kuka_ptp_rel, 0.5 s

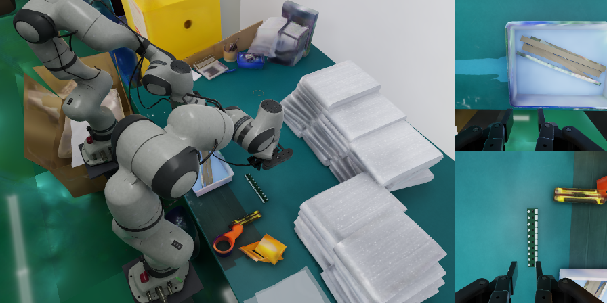R joints 31 0 -17 -136 1 136 104, 485 -215 177, -1 0 -100, -100 2 1, 27. L joints -47 -19 7 -152 -1 129 -40, 280 88 192, -8 0 -100, -2 -100 0, 35. Camera 28 -723 1190, 30 51 -81, 86 -51 0

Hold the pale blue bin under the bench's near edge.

END
